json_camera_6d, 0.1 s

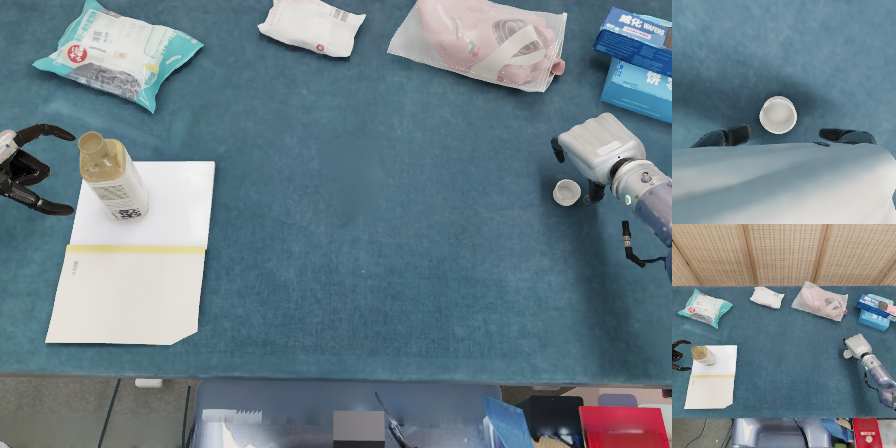R 361 -69 916, 0 42 91, -42 -83 38, 64, tips -12 85 129, -24 137 142, -30 75 97, -42 82 78, -56 78 66. L -374 -68 849, 89 6 45, -15 -90 42, 103, tips 8 66 140, 19 158 139, 26 80 93, 40 85 77, 55 82 65. Camera 845, 0 -42 -91
{"right": {"position": [0.361, -0.069, 0.916], "rotation": [-0.909, 0.380, -0.174, -0.418, -0.827, 0.377], "gripper": 0.064, "thumb": [-0.012, 0.085, 0.129], "index": [-0.024, 0.137, 0.142], "middle": [-0.030, 0.075, 0.097], "ring": [-0.042, 0.082, 0.078], "little": [-0.056, 0.078, 0.066]}, "left": {"position": [-0.374, -0.068, 0.849], "rotation": [-0.429, 0.437, 0.790, -0.148, -0.897, 0.416], "gripper": 0.103, "thumb": [0.008, 0.066, 0.140], "index": [0.019, 0.158, 0.139], "middle": [0.026, 0.080, 0.093], "ring": [0.040, 0.085, 0.077], "little": [0.055, 0.082, 0.065]}}

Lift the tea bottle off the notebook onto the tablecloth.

{"right": {"position": [0.358, -0.059, 0.924], "rotation": [-0.909, 0.378, -0.178, -0.417, -0.827, 0.377], "gripper": 0.061, "thumb": [-0.012, 0.085, 0.129], "index": [-0.024, 0.137, 0.142], "middle": [-0.030, 0.075, 0.097], "ring": [-0.042, 0.082, 0.078], "little": [-0.056, 0.078, 0.066]}, "left": {"position": [-0.354, -0.068, 0.850], "rotation": [-0.420, 0.442, 0.793, -0.156, -0.895, 0.417], "gripper": 0.093, "thumb": [0.008, 0.069, 0.139], "index": [0.019, 0.154, 0.140], "middle": [0.026, 0.080, 0.093], "ring": [0.040, 0.085, 0.077], "little": [0.055, 0.082, 0.065]}}
